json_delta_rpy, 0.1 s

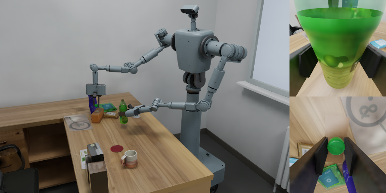R 645 -410 146, 4 1 -100, 84 -55 3, 29. L 510 -190 128, 42 -85 -33, -90 -44 -1, 62. Base. Camera 1298 1478 934, -48 -81 -34, -86 51 0

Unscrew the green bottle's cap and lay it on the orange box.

{"right": {"position": {"x": -4.9, "y": -4.5, "z": -11.2}, "rotation": {"roll": -0.2, "pitch": 0.9, "yaw": -1.8}, "grip": 0.26}, "left": {"grip": 0.62}}
